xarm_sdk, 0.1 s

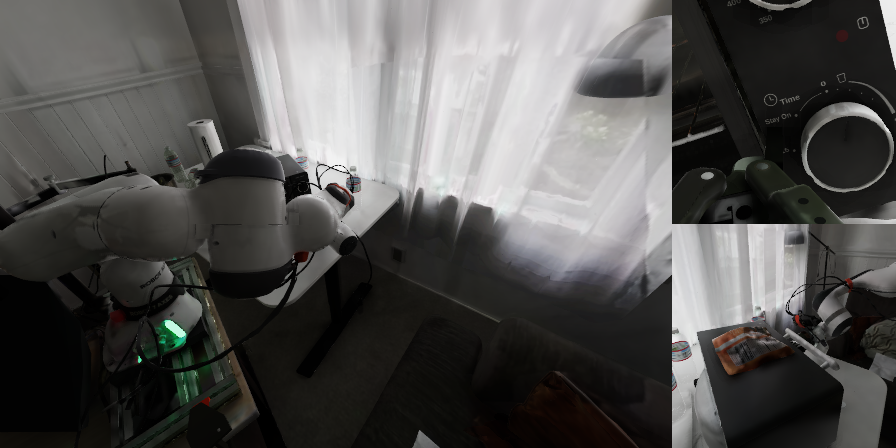R 528 206 68, 13 98 -17, 92 -18 -34, 60. Camera 154 -578 657, 42 66 -62, 81 -58 -7
arm.set_servo_cartesian([527.7, 205.7, 67.8, -117.1, -67.7, 17.8])
arm.set_gripper_position(586)

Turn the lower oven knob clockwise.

arm.set_servo_cartesian([527.6, 205.5, 67.5, -116.9, -67.7, 17.7])
arm.set_gripper_position(580)
